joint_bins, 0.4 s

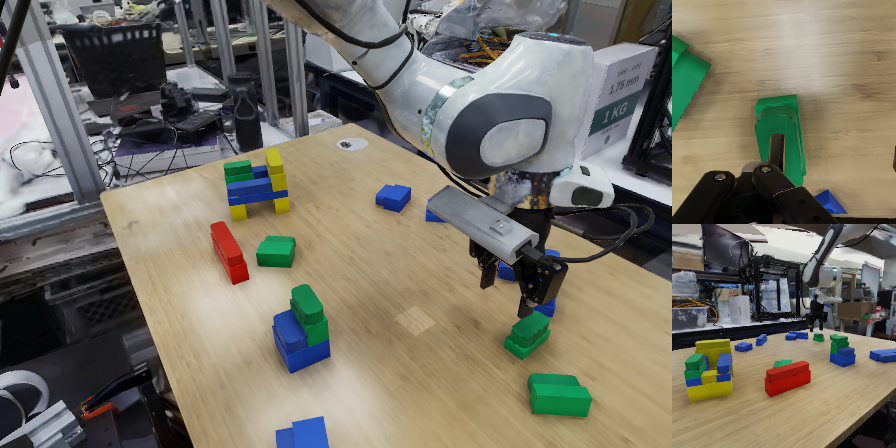R joints -3 36 -8 -101 6 138 -9, 657 -125 72, 1 -2 -100, 10 99 -2, 66. Camera 222 -383 512, 44 71 -56, 83 -55 -5

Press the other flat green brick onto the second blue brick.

124 134 128 135 129 127 123 192
